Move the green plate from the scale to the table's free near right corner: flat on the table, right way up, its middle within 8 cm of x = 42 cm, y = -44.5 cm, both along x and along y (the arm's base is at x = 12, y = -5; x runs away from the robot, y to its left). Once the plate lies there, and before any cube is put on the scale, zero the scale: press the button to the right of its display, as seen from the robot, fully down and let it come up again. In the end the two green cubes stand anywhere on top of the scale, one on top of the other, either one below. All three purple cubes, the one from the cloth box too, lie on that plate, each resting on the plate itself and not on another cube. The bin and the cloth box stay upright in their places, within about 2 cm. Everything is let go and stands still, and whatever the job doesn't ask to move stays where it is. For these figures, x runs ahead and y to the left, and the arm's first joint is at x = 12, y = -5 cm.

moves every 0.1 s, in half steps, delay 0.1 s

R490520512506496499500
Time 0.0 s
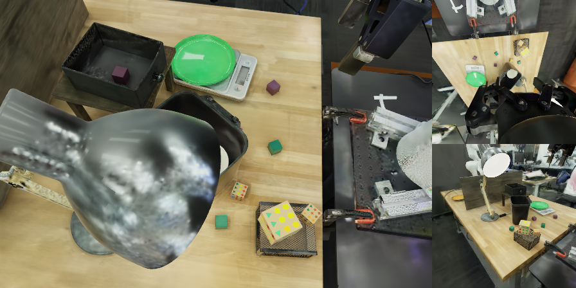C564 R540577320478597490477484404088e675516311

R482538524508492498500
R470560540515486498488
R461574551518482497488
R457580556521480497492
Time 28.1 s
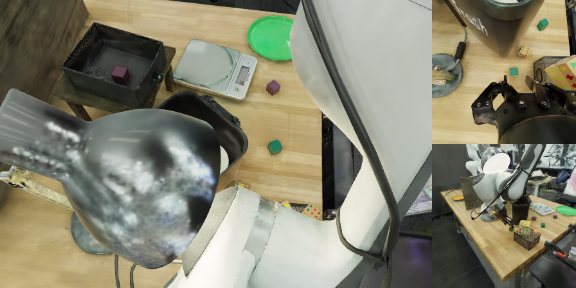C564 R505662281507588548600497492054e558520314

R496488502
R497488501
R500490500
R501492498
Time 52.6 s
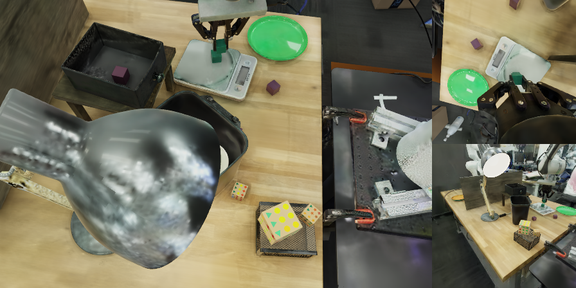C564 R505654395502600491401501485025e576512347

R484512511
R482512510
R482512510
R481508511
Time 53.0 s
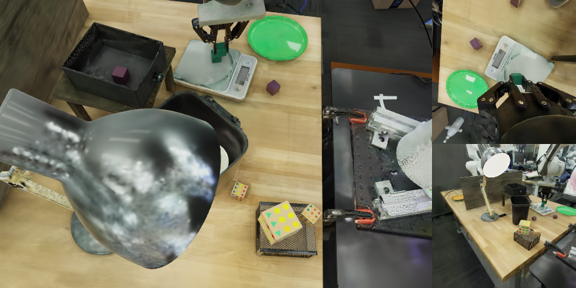C564 R505657395503599491401502485025e574513348

R481502511
R478498512
R478494512
R478494512
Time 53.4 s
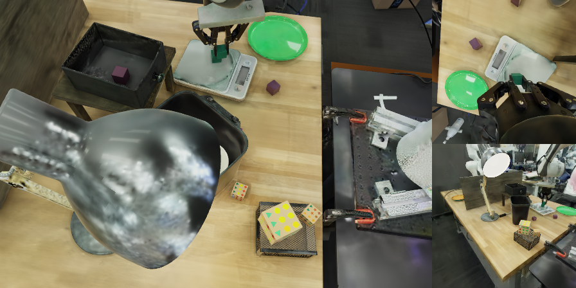C564 R505658395504599490401502485025e574514349

R478496512
R482496510
R488498507
R496500502
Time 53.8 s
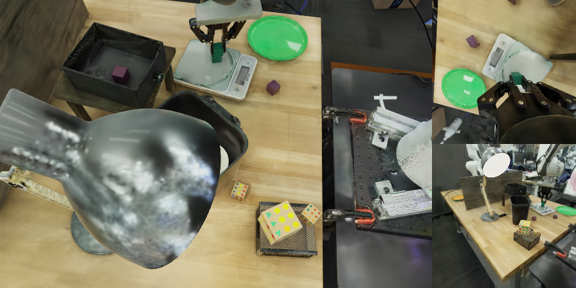C564 R502658396502599490401500484025e573515349

hold
R504500498
R504498498
R504498498
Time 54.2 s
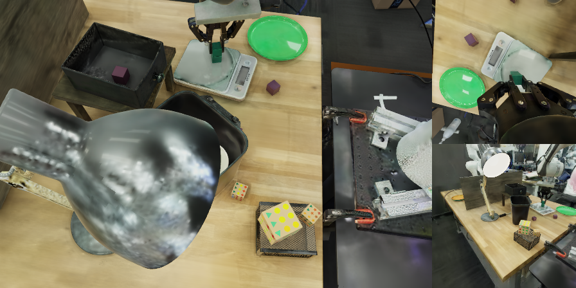C564 R502658396502599490401500484025e573515349

R504496498
R504496498
R502496497
R501496498
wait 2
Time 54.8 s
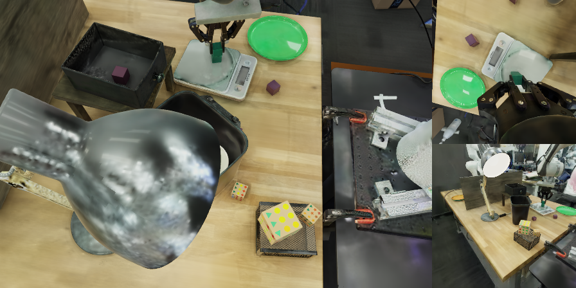C564 R502658396502599489401500484025e573515349

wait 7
R501498498500500500537
R501498498500500500537
R502480501498502499537
R502462501496506500527
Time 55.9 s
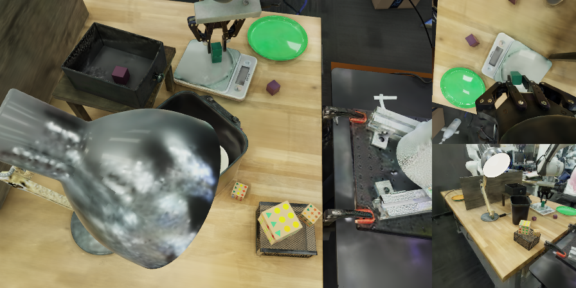C564 R502657396502599489401500484040e573515349

R504458486487518501517
R507462471477530502508
R516478446473534504500
R523496427472536503500
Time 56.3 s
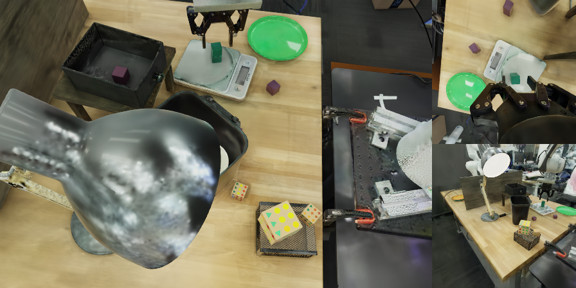C564 R503652394500598482400499492062e575513348

R525506423477532502500
R530514415481528500500
R532514409484526499500
R532516404486526500500
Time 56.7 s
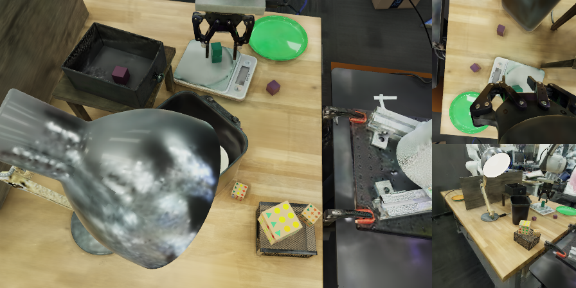C564 R505652383496595469400497506062e578511347

R528512430490520501500
R529514436494520501500
R530518434494520501500
R532522423494522501500
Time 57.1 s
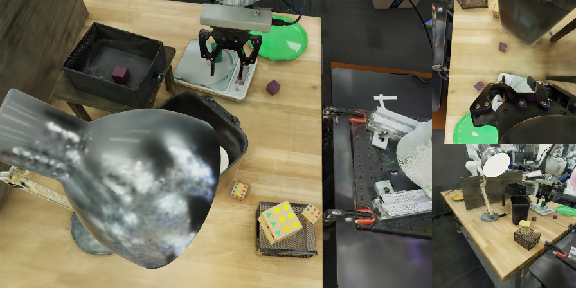C564 R509654369493592460401499516062e579509345

R528518442497518501500
R527518443496518502500
R525516450496520502500
R526518452495520504500
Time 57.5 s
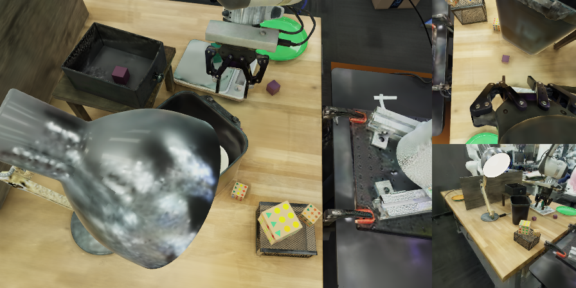C564 R511657359490589456403500523062e580508344

R526518460496518502500
R523516467497514501500
R519510481502512501500
R515508488502510501500
